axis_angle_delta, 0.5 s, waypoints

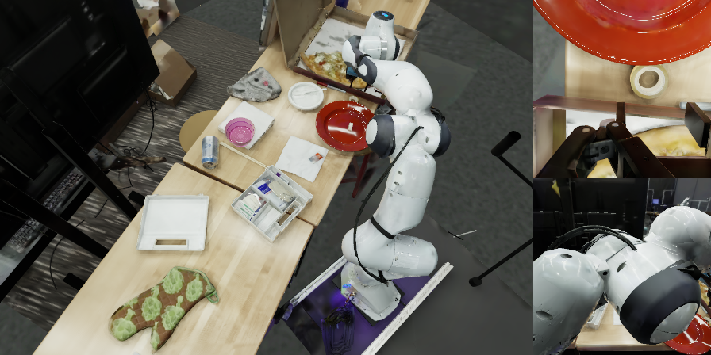R 543 -504 78, 0 1 -100, 88 48 0, 58. Camera 19 429 1169, 36 -30 -89, -64 -77 0

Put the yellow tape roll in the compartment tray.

position: -0.3 1.2 -6.9; rotation: -0.94 -0.08 0.34 0.3; gripper: 5.7
